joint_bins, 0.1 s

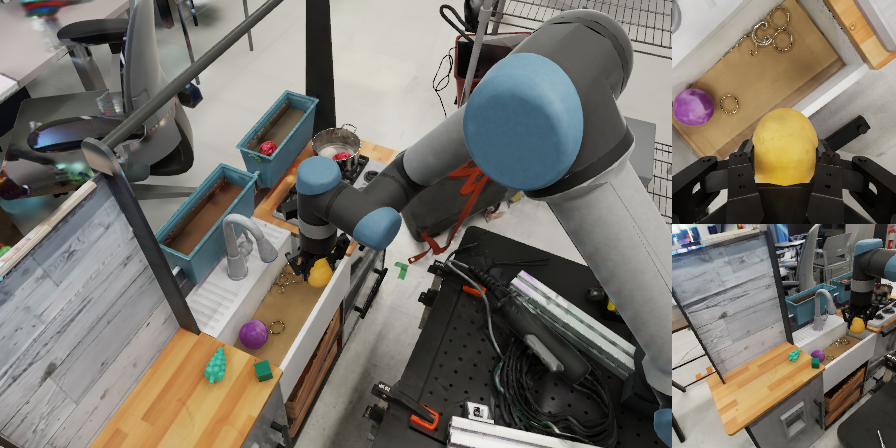R joints -191 -41 99 -149 -89 25, 650 17 85, 2 2 -100, -59 -81 -3, 42. Camera 327 539 975, 30 -56 -77, -88 -47 0

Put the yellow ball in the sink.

122 134 120 131 128 124 6
